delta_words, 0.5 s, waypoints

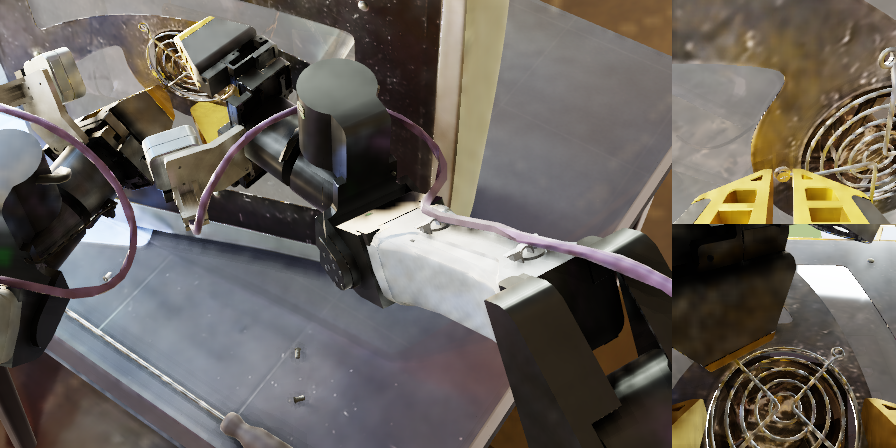R -119 559 581, -73 2 68, -4 -100 -1, 76. L -164 596 594, 44 -4 90, 68 -64 -36, 6. Camera 833, 0 80 61, 100 0 0

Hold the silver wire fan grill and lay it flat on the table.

R right 0 tipaway 0 close 7 L right 1 up 1 near 4 tipnear 23 cw 3 tipright 45 close 6
